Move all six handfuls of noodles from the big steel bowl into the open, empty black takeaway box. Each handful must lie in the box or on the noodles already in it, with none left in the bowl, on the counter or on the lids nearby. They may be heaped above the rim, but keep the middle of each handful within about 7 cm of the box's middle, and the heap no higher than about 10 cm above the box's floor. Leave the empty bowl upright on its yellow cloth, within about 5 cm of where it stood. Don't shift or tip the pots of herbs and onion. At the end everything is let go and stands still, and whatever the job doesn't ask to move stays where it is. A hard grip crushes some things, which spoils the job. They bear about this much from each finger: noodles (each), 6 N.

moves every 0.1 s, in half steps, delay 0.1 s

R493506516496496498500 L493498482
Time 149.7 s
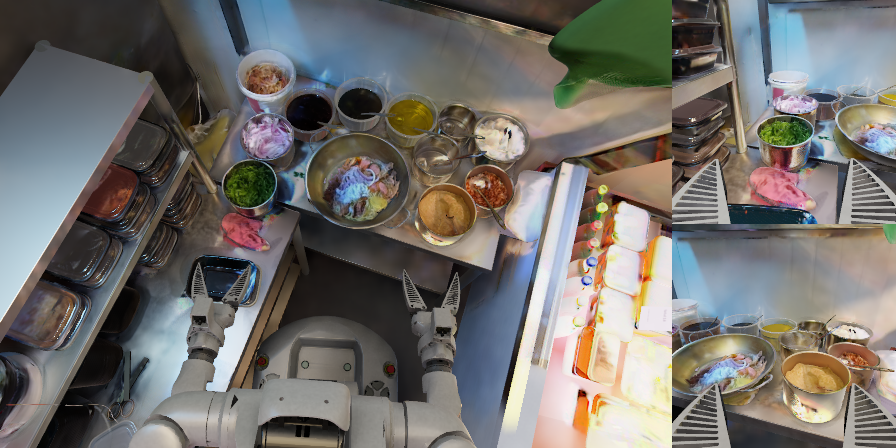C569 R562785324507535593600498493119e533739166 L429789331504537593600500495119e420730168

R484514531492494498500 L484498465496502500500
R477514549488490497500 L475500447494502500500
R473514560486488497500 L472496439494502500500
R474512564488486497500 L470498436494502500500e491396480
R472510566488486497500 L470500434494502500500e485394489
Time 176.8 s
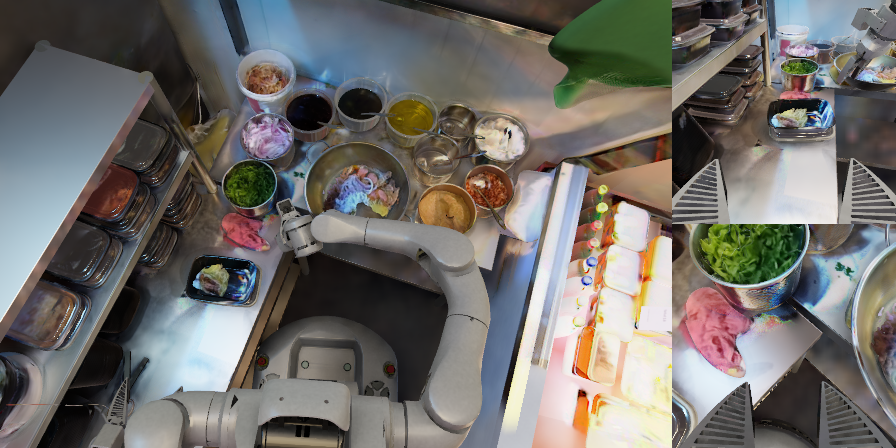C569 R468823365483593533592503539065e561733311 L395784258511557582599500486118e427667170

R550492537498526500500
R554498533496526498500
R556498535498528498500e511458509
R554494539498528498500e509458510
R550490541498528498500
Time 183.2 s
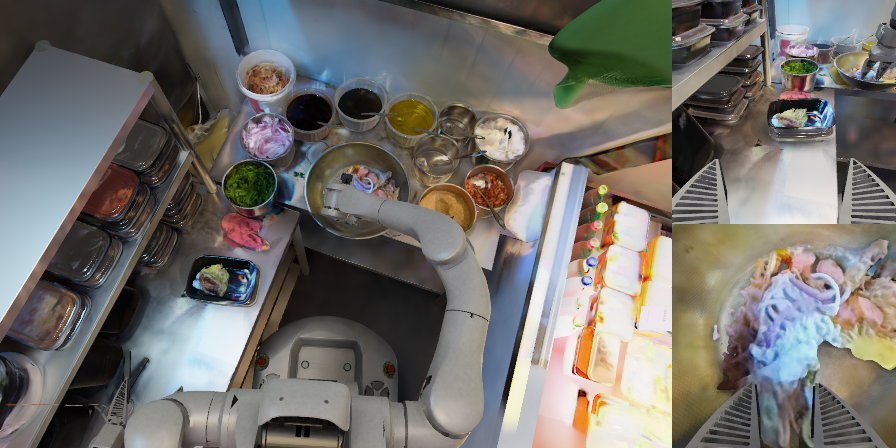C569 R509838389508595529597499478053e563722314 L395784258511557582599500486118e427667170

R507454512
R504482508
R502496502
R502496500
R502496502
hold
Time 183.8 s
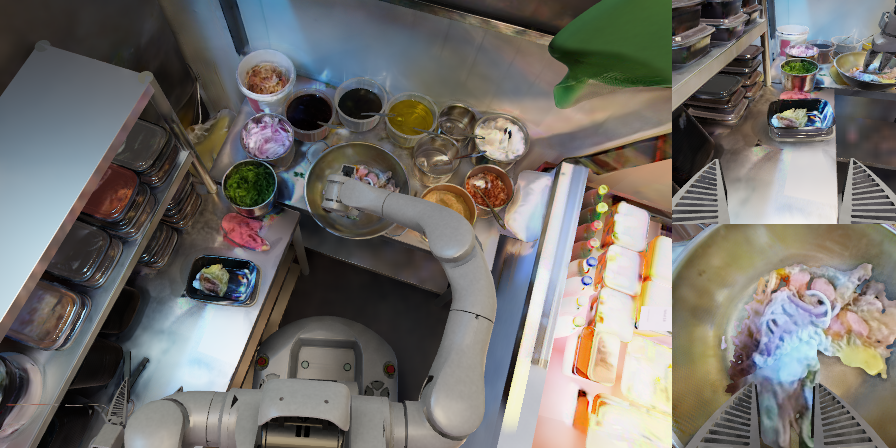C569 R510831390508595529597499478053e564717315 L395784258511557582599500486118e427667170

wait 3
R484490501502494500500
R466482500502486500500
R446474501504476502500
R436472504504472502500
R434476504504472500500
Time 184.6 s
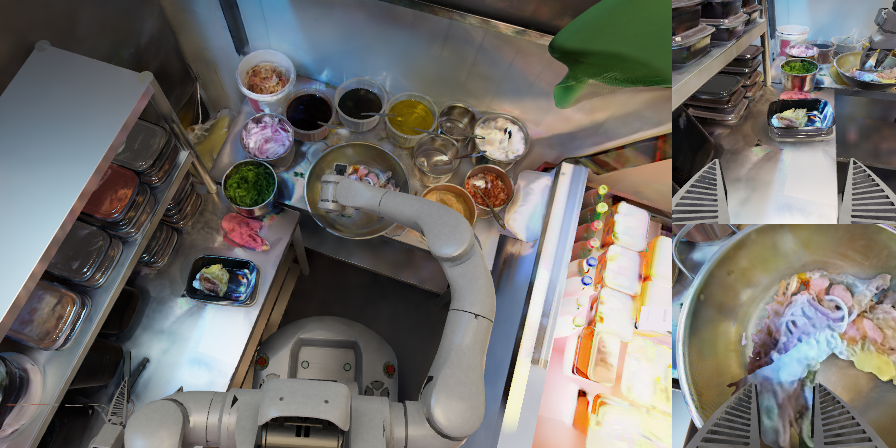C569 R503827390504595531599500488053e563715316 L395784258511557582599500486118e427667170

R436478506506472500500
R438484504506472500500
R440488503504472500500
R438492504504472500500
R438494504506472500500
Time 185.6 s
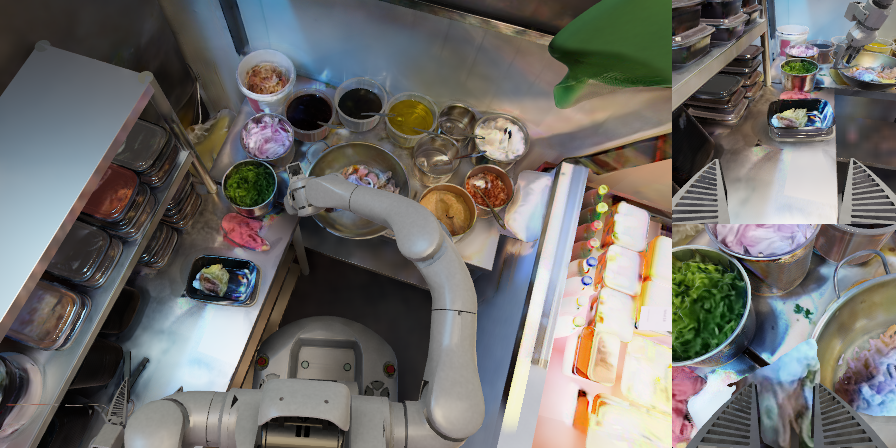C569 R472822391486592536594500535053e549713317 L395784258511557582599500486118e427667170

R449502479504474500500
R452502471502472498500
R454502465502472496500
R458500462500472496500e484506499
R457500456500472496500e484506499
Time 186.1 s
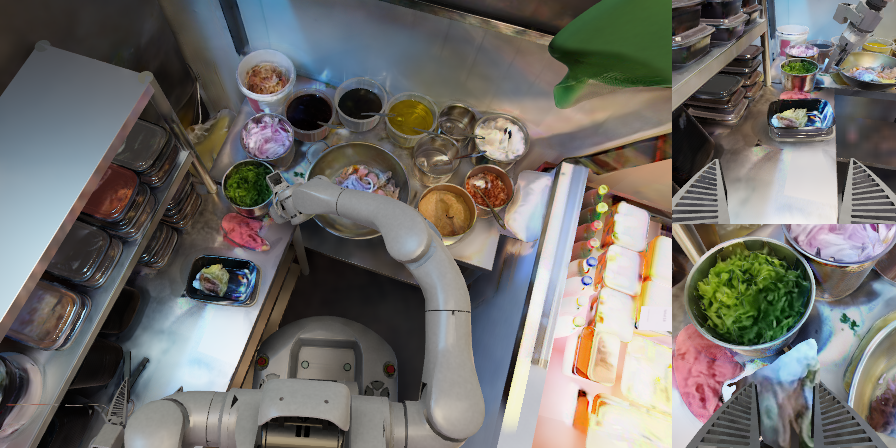C569 R458821383478592534582498557053e543712317 L395784258511557582599500486118e427667170

R461506446498472496500
R461504440498472496500
R463500440498472496500
R464500438500472498500
R464500436500472498500
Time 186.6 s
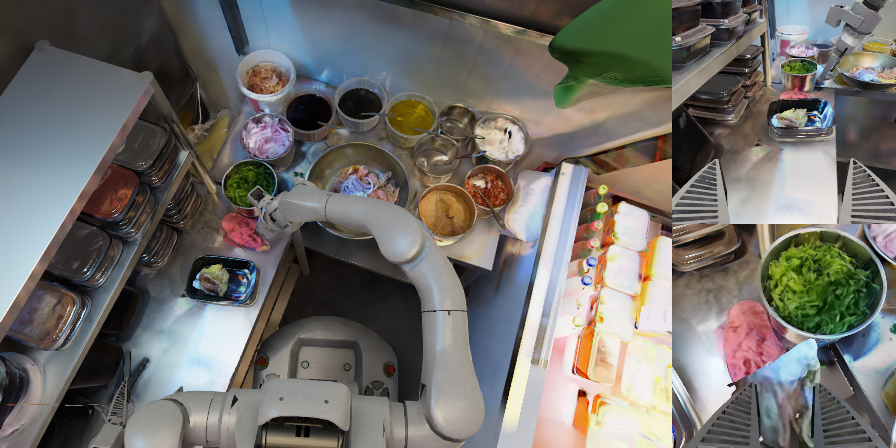C569 R449822371474593527568498573053e540711317 L395784258511557582599500486118e427667170

R464500436498472496500e488504499
R464500436498472496500e482506497
R466506430498472496500
R464504430498472496500
R462498434500472498500
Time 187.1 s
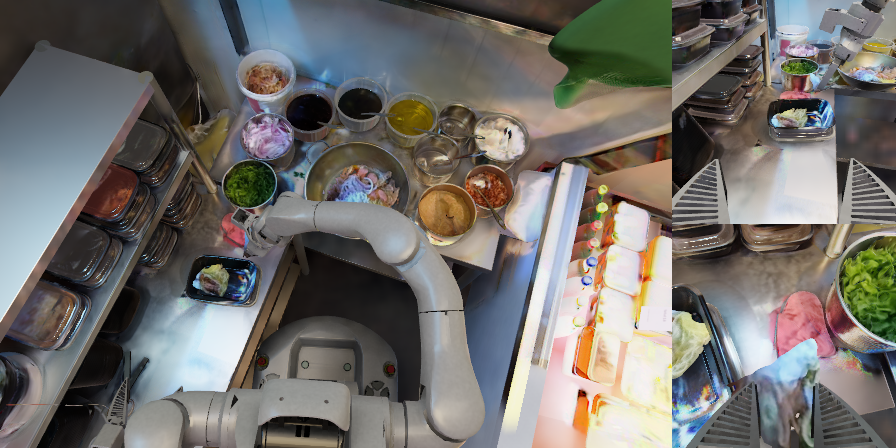C569 R439822353471594518547498588053e536710317 L395784258511557582599500486118e427667170

R462498434500472498500e478508495
R464498432498470496500e476512493
R481506453498482496500
R482506463500486498500
R478502461500484498500
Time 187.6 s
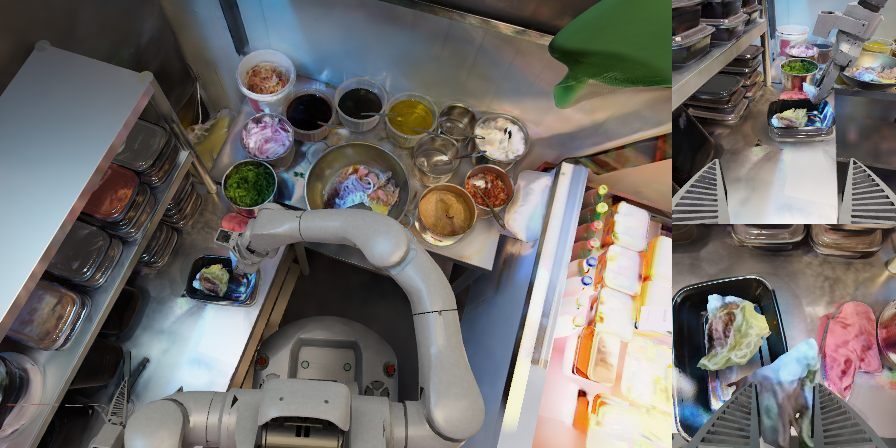C569 R433821342470595512531498595053e531711316 L395784258511557582599500486118e427667170

R477502455498482498500
R487500477500488500500e492514496
R489500485502492500500e494518496
R493506476500492498500
R491504476498490498500
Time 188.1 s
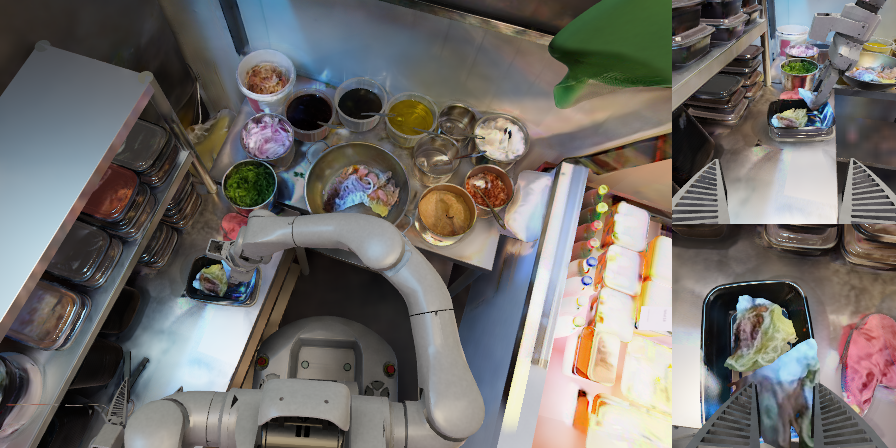C569 R428821334469595508521498598053e528712315 L395784258511557582599500486118e427667170

R489502481498492500500
R491500490502494500500
R493500490502494500500e494518496
R493500488500494500500e494520496
R499508484498496498500
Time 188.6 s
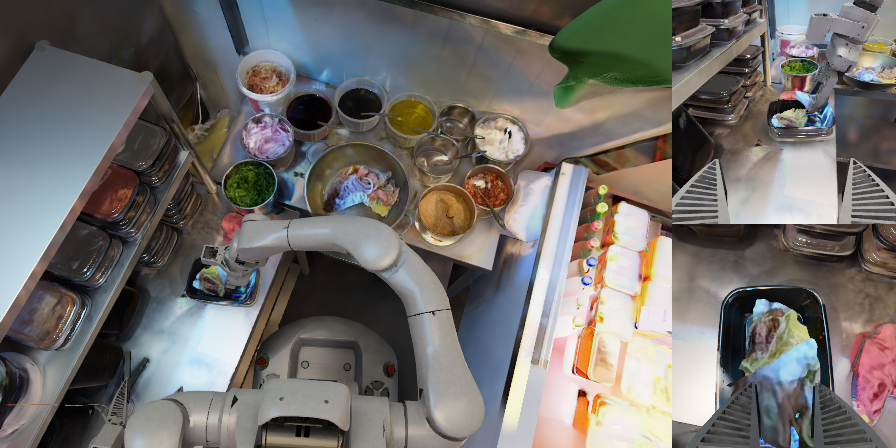C569 R426820330469595506515499599053e526713314 L395784258511557582599500486118e427667170

R495504488500494498500
R494502492
hold
Re502512500
Re502512500
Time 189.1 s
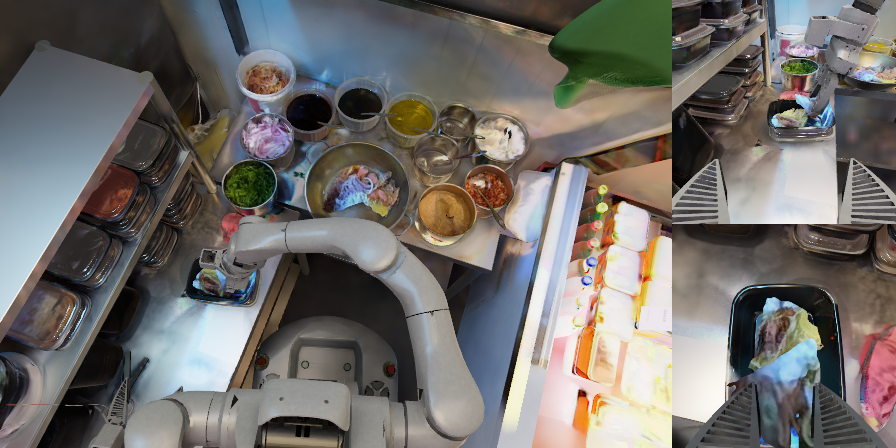C569 R425821329470595505513499599053e525714313 L395784258511557582599500486118e427667170

R502504500
hold
hold
R500514502
R500528502
R500542498
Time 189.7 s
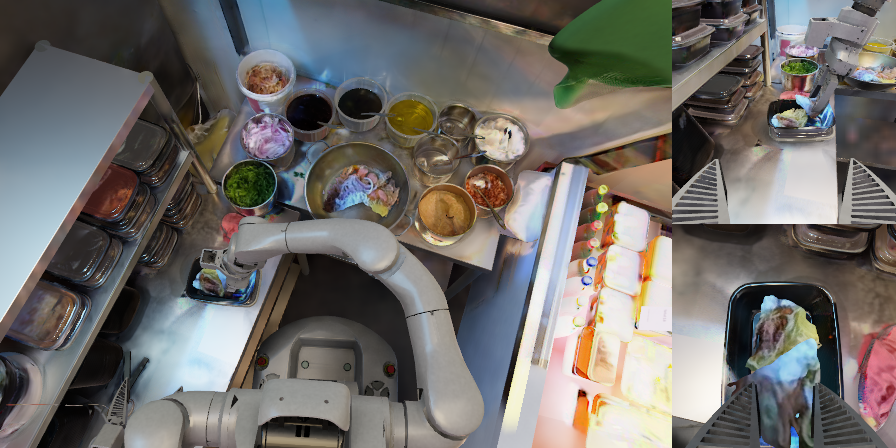C569 R426823329470595505513498599053e525717313 L395784258511557582599500486118e427667170

R496546494
R494544492e497548488
R494538494e497548486
R499532488
R500524492
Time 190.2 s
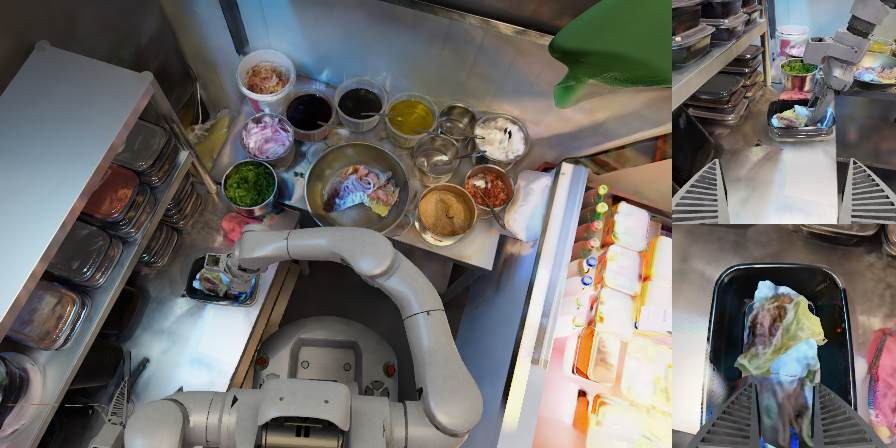C569 R425833330470595506513498599053e524724311 L395784258511557582599500486118e427667170

R498512496498500500512
R496504496500500502512
R496500498500498502508
R498500494
hold
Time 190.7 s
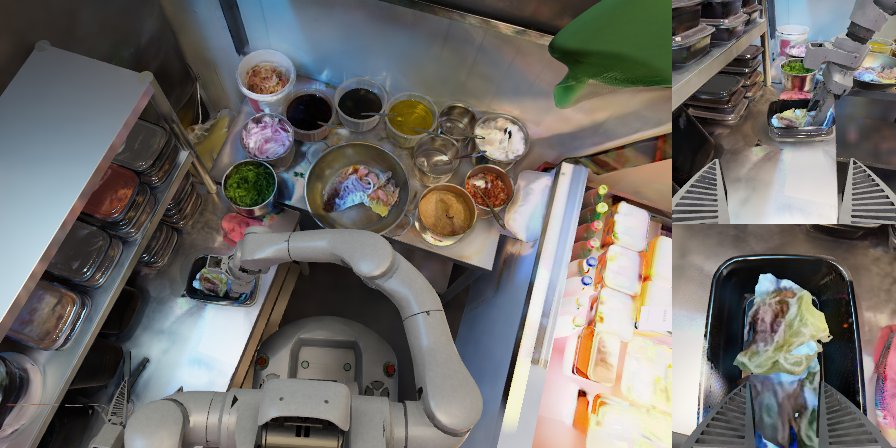C569 R426835329470595505512499599064e524726310 L395784258511557582599500486118e427667170

hold
hold
R498484498
R498470498
R502456498e502492504
R504448498e502490504
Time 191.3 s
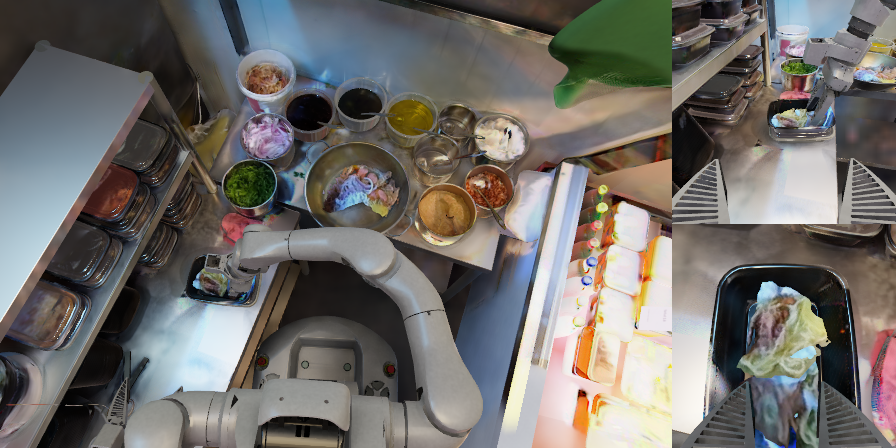C569 R425831329469595505512499599064e525725311 L395784258511557582599500486118e427667170

R508452500
R506448498
R504466498
R504490500
R504500496
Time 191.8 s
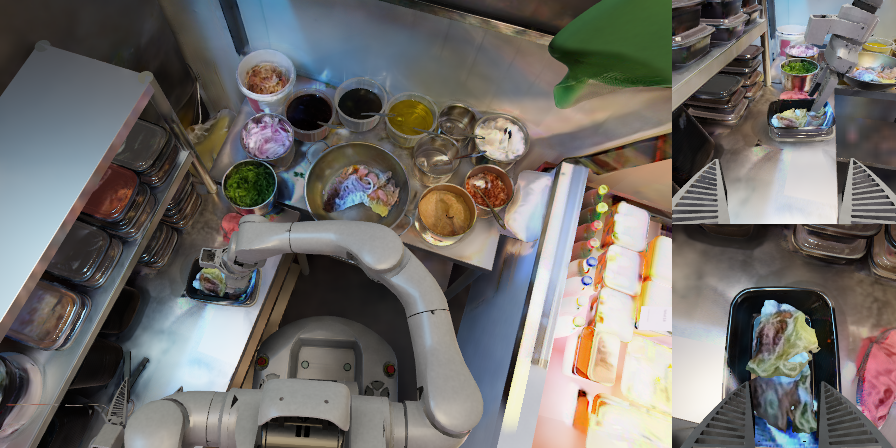C569 R425820330469595505512498599064e526721312 L395784258511557582599500486118e427667170

R504500496
R504500496
R504500496
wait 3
R513500513500506500500
R528500528500512500500
R540502542502516502500
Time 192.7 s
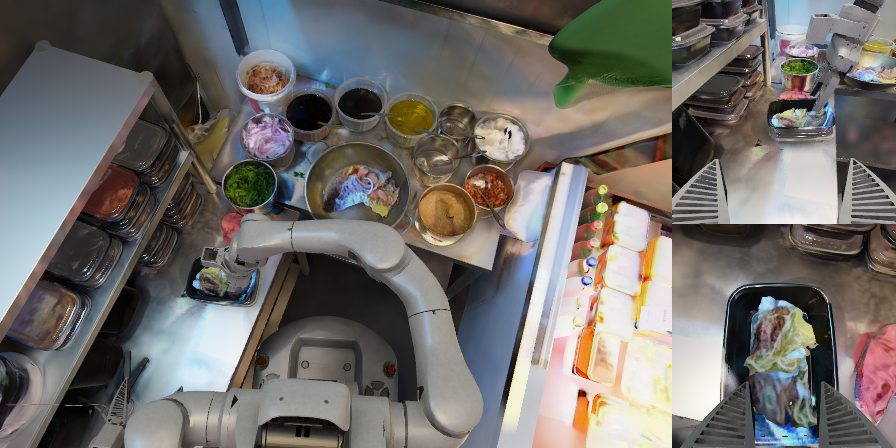C569 R428820332469595506516499599064e529721313 L395784258511557582599500486118e427667170

R549504545502516502500
R549502547500518504500
R547500549500518504500
R549502551500518504500
R547502551502518504500
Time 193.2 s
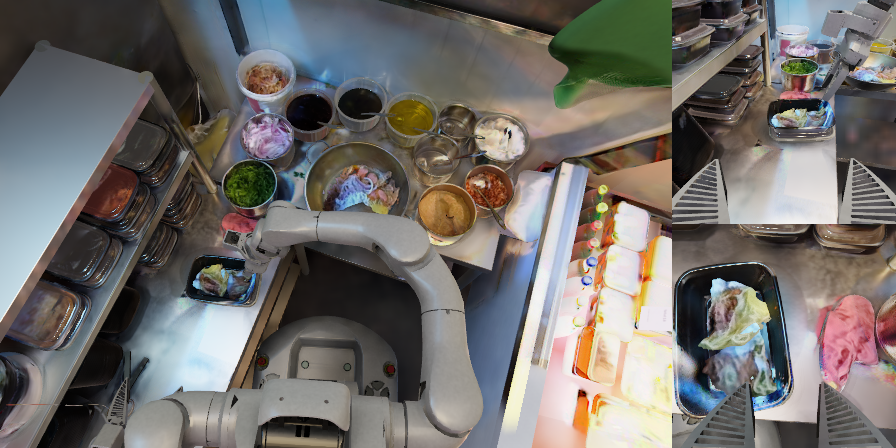C569 R439820343469594511529498596064e539723315 L395784258511557582599500486118e427667170

R547502551502520504500
R547502549500520504500
R549502549500518504500
R549502549502518504500
R547502549502518504500
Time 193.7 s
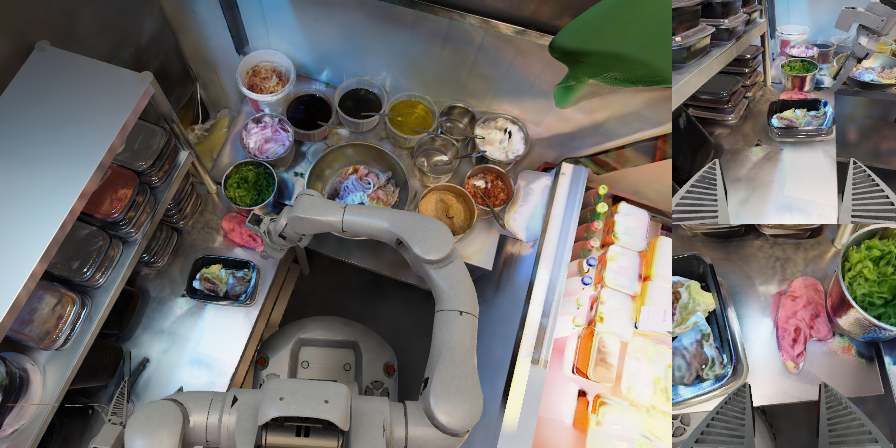C569 R452821355469594518543497590064e550724315 L395784258511557582599500486118e427667170

R547502549500518504500
R547502551500520504500
R549502553502520504500
R551502553502520502500
R549502551502520502500
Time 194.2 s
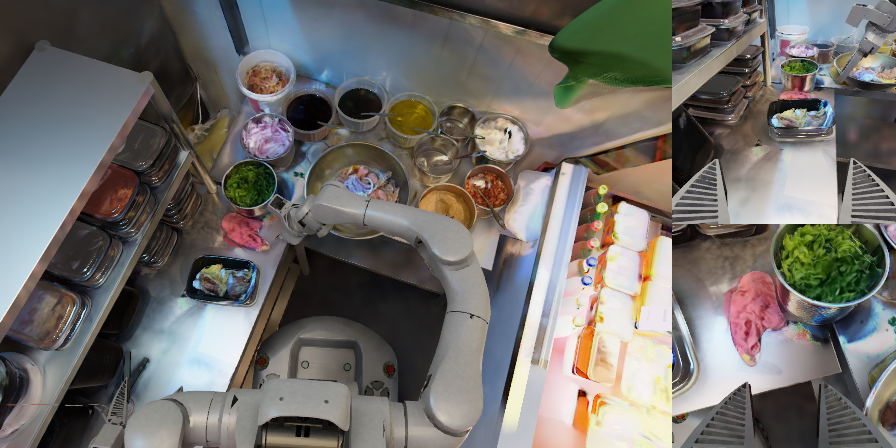C569 R465821368471593524557497582064e559725314 L395784258511557582599500486118e427667170

R549502553502520504500e524518491
R551502553500518504500e523522489
R559510551500518502500
R557510549502518502500
R553506553502520502500
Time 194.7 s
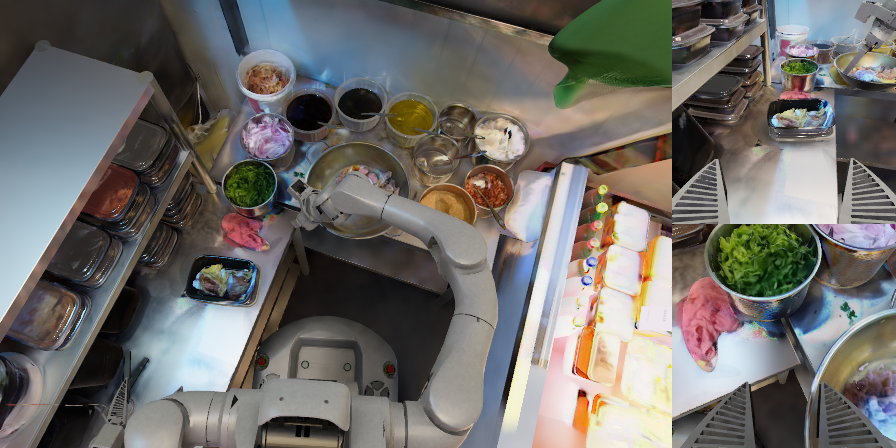C569 R477821380472592529569498572064e564728312 L395784258511557582599500486118e427667170

R553506557502520502500
R551510555502520504500
R549516551502522504500
R551524551502518502500
R547532547502516502500
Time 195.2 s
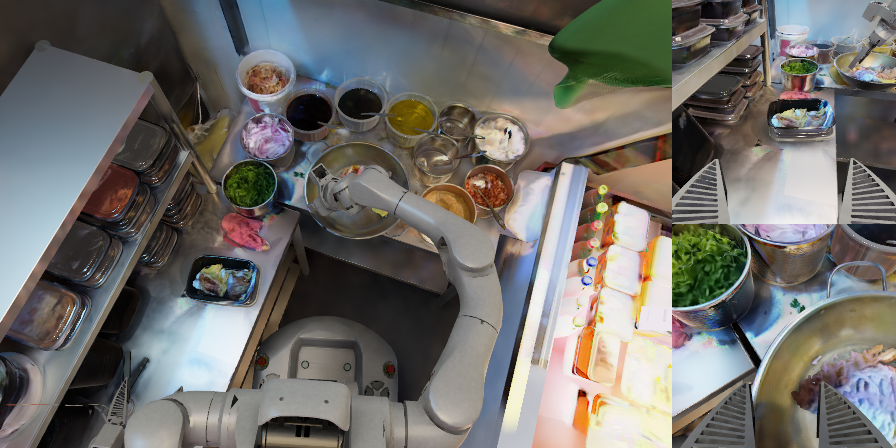C569 R489823392476591535580499560064e568730311 L395784258511557582599500486118e427667170

R542538542502510500500e493528490
R534540530e492526492
R525540517500504500500
R515524509
R511520509
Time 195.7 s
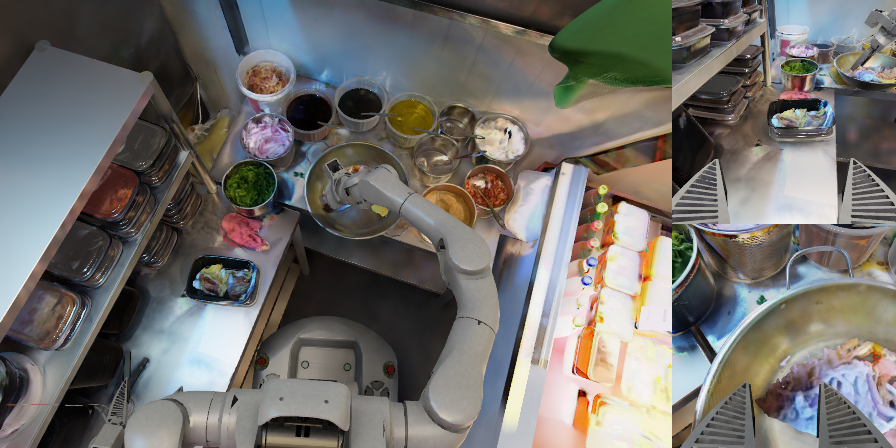C569 R497830400477590537584499554064e566734309 L395784258511557582599500486118e427667170

R513522511
R511524511
R507518510500502500500
R506516508
R506514508
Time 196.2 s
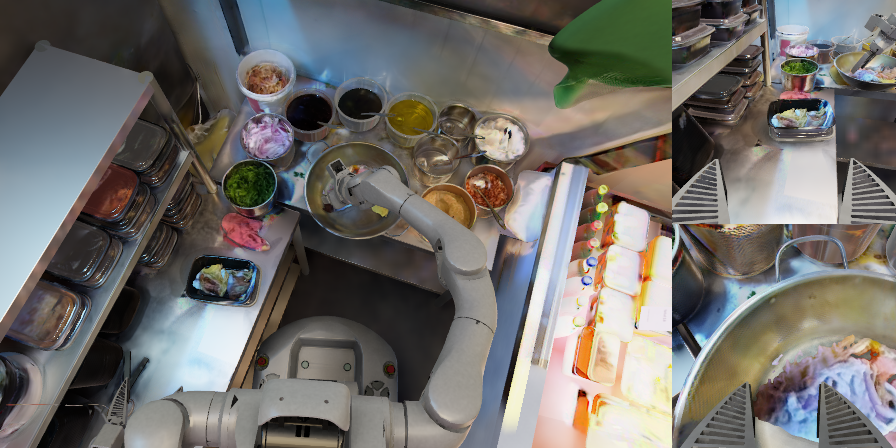C569 R499834402477590537585499553064e566735309 L395784258511557582599500486118e427667170

R506514508
R506514508
R506514506
R504510504
R502506504
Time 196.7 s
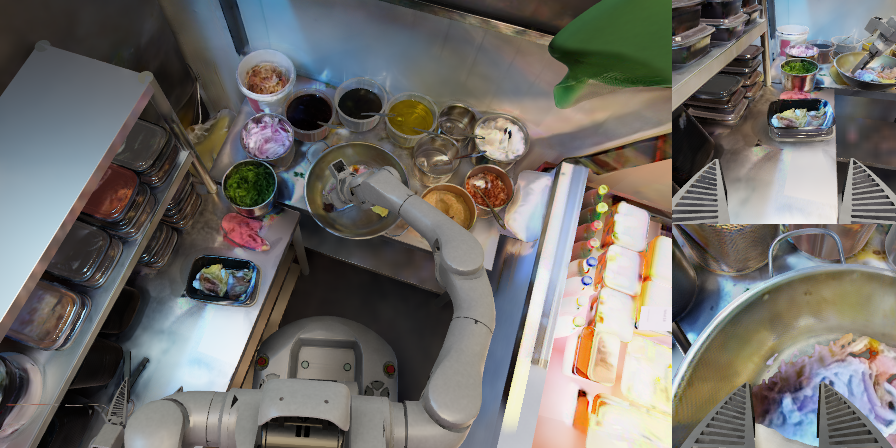C569 R500836403477590537585500553064e565736309 L395784258511557582599500486118e427667170

R502504504
R502504502
R502504502
R502504502
hold
hold
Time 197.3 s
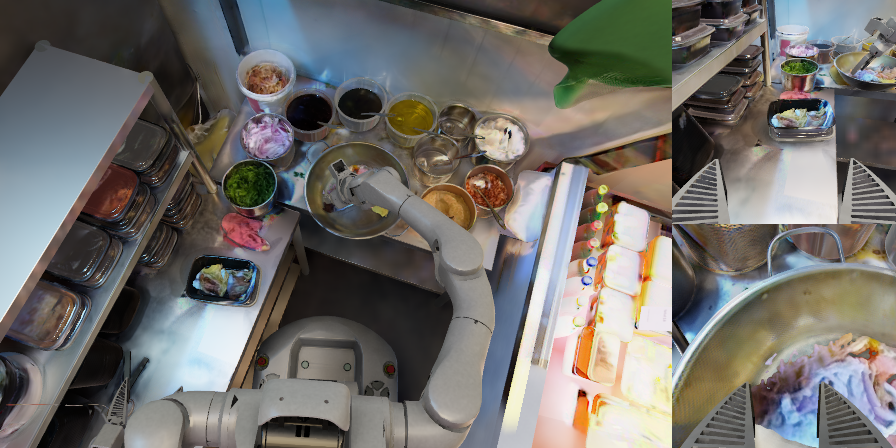C569 R501837403477590537585499553064e564736309 L395784258511557582599500486118e427667170

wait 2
R500514500
R500528502
R498520500
R496518498
R498520500
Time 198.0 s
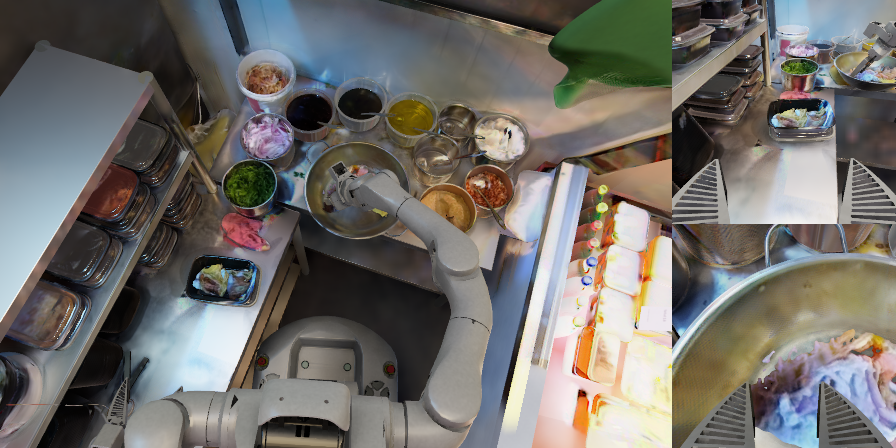C569 R501841404478590538585499553064e563738308 L395784258511557582599500486118e427667170

R500522498
R498514500
R498512500
R498512500
R500512500
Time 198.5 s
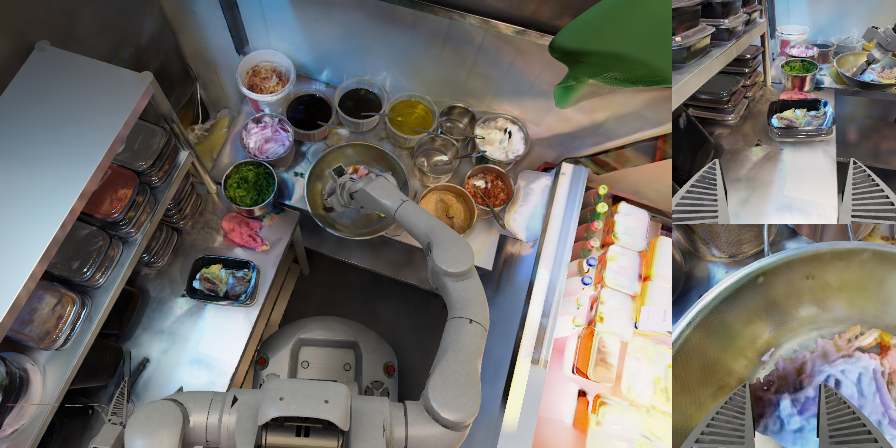C569 R501845404478590538585499553064e561740308 L395784258511557582599500486118e427667170

R500512500
R500512500
R498508498
R498502498500502500488
R500500500500502500489
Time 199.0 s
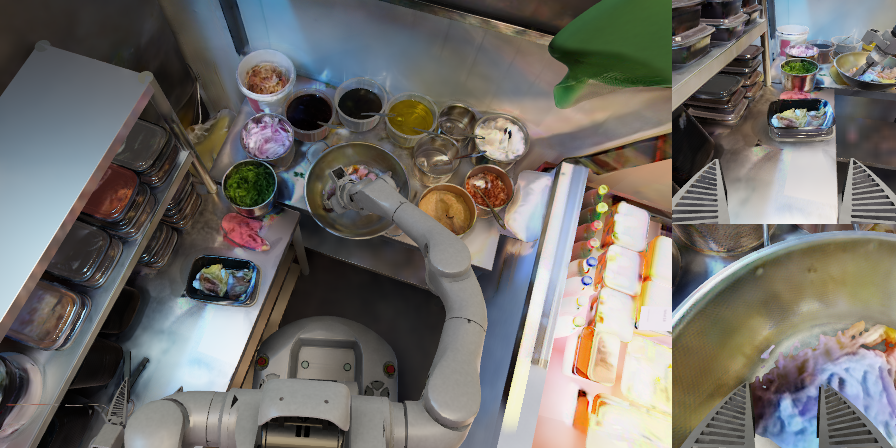C569 R501847404478590538585498553062e560741308 L395784258511557582599500486118e427667170

R496500498500500502494
R496498498
R496498498
hold
hold
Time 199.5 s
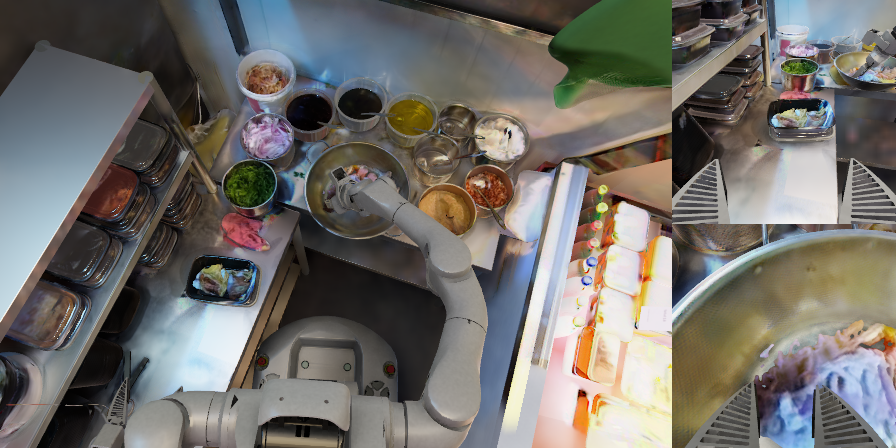C569 R501847404478590538585498553054e561741307 L395784258511557582599500486118e427667170

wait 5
R502486502
R504470502
R512450503
R514438503
R516432505
R516432505
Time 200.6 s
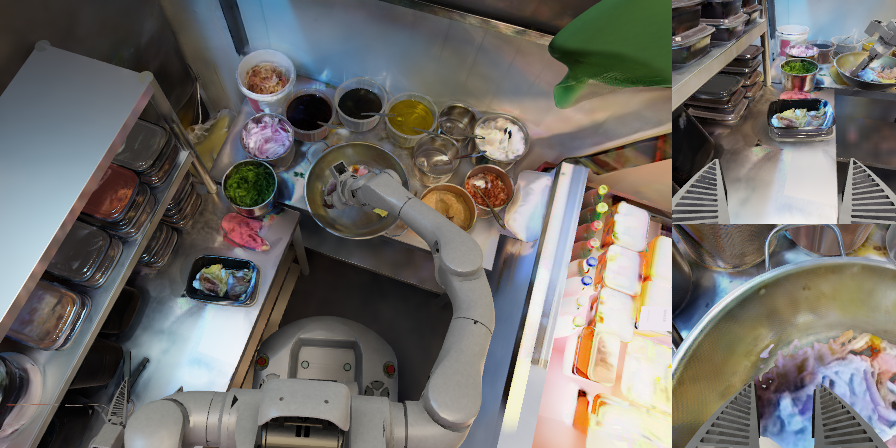C569 R501836404477590538585500553054e565737308 L395784258511557582599500486118e427667170

R512458505
R508484504e500500500
R506498500
R508506496
R508506498
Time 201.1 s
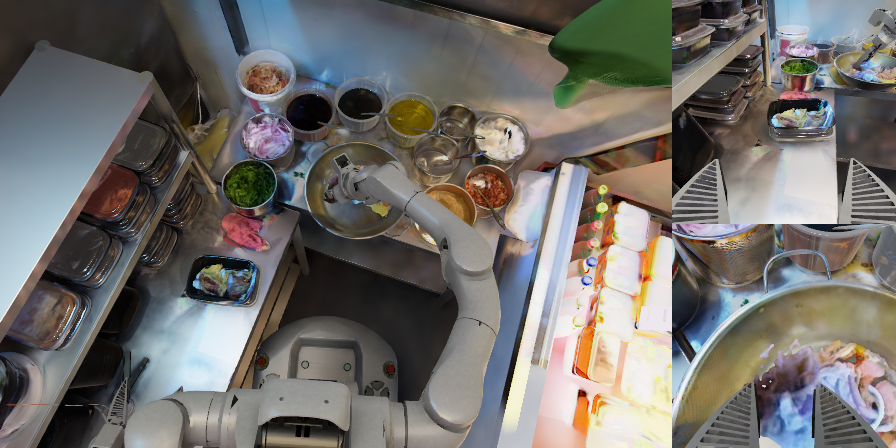C569 R502830404477590538585500553054e567734309 L395784258511557582599500486118e427667170

R506502500
R506502502
R504502500
hold
hold
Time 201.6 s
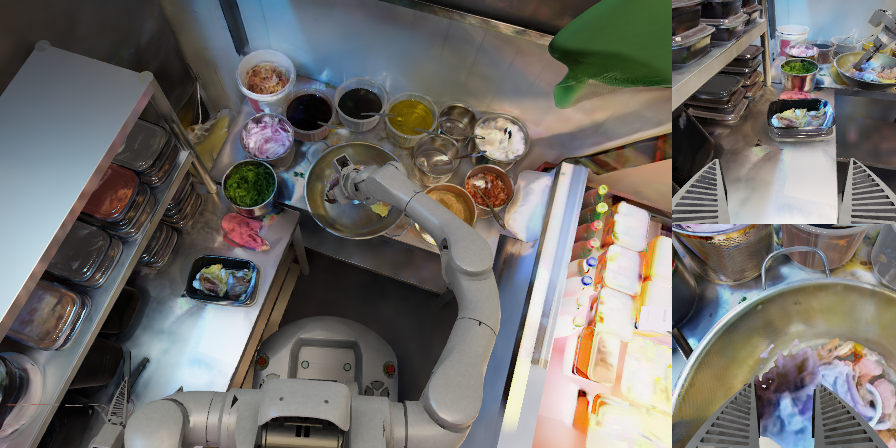C569 R503830404477590538585499553054e567734309 L395784258511557582599500486118e427667170

hold
R484492495500496500500
R465482490500492500500
R445472487500486500500
R435468486502484502500
R433472484502484502500
R433478482502482502500
